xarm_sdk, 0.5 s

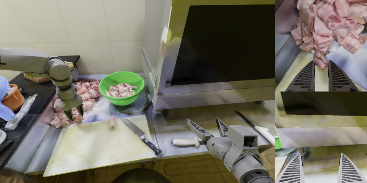R 345 -263 195, 93 -1 -37, -1 -100 2, 119. L 454 394 76, 1 14 -99, 69 -72 -10, 45. Base. Camera 59 27 625, 75 1 -66, 1 -100 0
right.set_servo_cartesian([344.6, -263.3, 195.1, 176.1, -68.4, 3.3])
right.set_gripper_position(844)
left.set_servo_cartesian([454.0, 394.4, 75.7, -174.5, -5.8, 42.9])
left.set_gripper_position(316)
base.move(0.0, 0.0, 0.0)

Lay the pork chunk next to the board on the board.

right.set_servo_cartesian([344.7, -263.3, 194.9, 176.1, -68.4, 3.3])
left.set_servo_cartesian([424.1, 388.7, 76.1, -174.3, -5.6, 28.3])
left.set_gripper_position(3)
base.move(-0.2, 0.3, 0.0)
